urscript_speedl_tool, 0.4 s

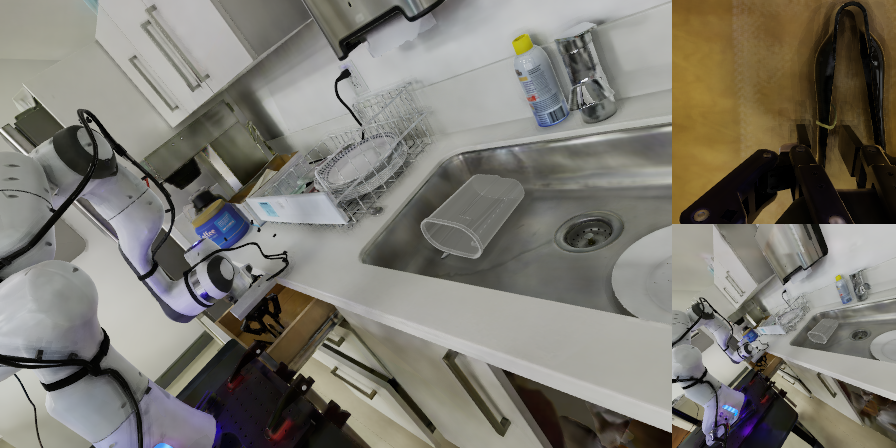R -595 583 900, 1 100 0, -77 0 -64, 29. Camera 443, -26 38 89, 83 55 0

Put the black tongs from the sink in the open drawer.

speedl(in_tool([-0.001, -0.001, -0.182, 0.00, 0.00, 0.00]), a=5)
rq_move(172)
